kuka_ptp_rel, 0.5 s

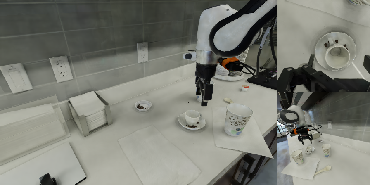R joints 9 -3 -9 -143 -4 140 -39, 459 -4 122, -1 -2 -100, -67 74 -1, 88. Camera 221 532 456, 68 -56 -47, -66 -75 -5

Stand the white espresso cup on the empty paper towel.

PTP_REL {A1 0.07, A2 0.03, A3 -0.06, A4 0.06, A5 0.03, A6 -0.01, A7 -0.01}
